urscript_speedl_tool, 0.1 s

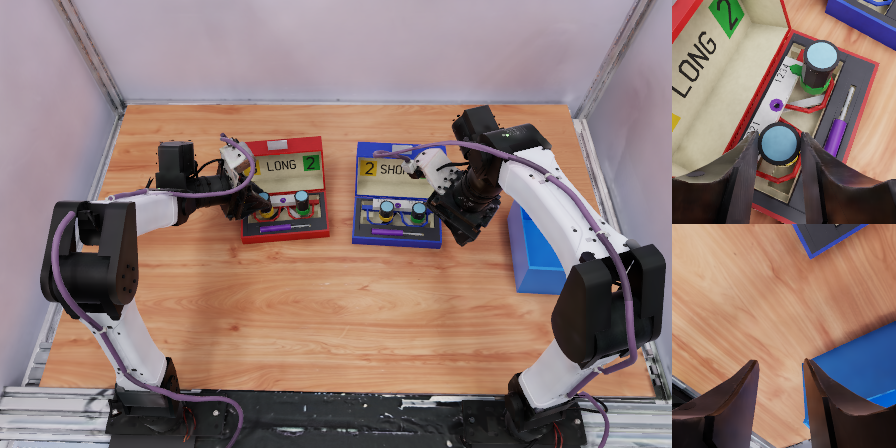R 213 787 473, -20 97 15, 59 -1 81, 35. L -169 859 602, 82 40 42, 47 -3 -88, 29. Camera 942, -2 85 53, 100 2 0

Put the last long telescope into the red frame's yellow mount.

speedl(in_tool([0.000, 0.000, 0.000, 0.00, 0.00, 0.00]), a=5) # right
rq_move(158) # right
speedl(in_tool([0.010, -0.003, -0.001, -0.56, 0.00, 0.24]), a=5) # left
rq_move(203) # left
